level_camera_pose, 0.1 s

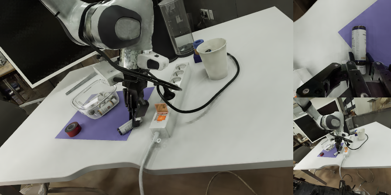R -185 357 466, -41 89 -21, -47 -1 88, 23. Camera 374, -21 52 83, 93 38 0
R454589366459589479453499588023

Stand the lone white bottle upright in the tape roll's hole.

R454585367459589479453499588000
